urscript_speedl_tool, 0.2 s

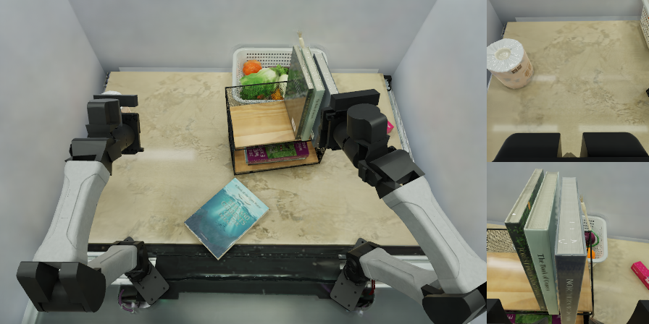R 220 646 453, -14 43 89, 99 -1 16, 46. L -288 722 457, 0 69 73, 100 1 -1, 0. Camera 939, 0 87 49, 100 -1 0

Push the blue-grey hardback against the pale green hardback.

speedl(in_tool([0.002, -0.001, 0.001, 0.00, 0.00, 0.00]), a=5) # right
rq_move(98) # right
speedl(in_tool([0.000, 0.000, 0.000, 0.00, 0.00, 0.00]), a=5) # left
rq_move(255) # left
